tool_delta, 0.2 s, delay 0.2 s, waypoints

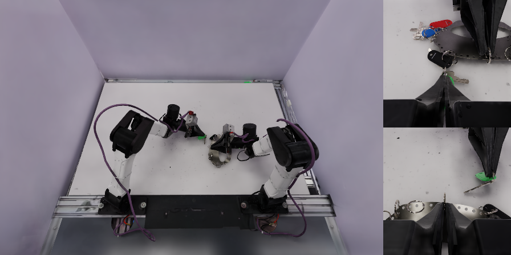R 111 812 379, -98 19 10, 12 10 99, 2. L 59 806 449, 97 17 -16, -16 1 -99, 2. Camera 854, 0 86 52, 100 0 0

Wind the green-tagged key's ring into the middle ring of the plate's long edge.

R515519497494508491498 L495532509489511489498
